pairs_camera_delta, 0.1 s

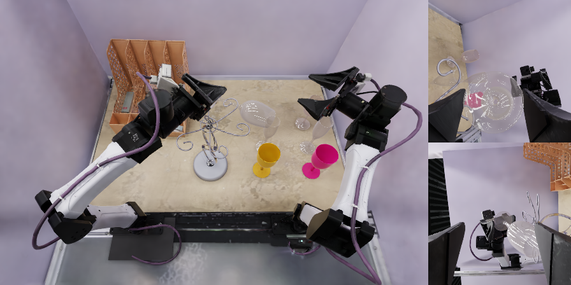R 270 -153 671, -68 -63 37, -3 53 85, 88. L 3 -133 662, 59 -66 46, 37 -29 -88, 69. Camera 951, 0 -49 -87

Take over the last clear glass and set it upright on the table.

R: position x=-50 y=+6 z=-22 rotation rx=+2.0 ry=-3.6 rz=-7.5 grip=+1 | L: position x=-36 y=-51 z=-4 rotation rx=-5.1 ry=+10.1 rz=-15.0 grip=-41
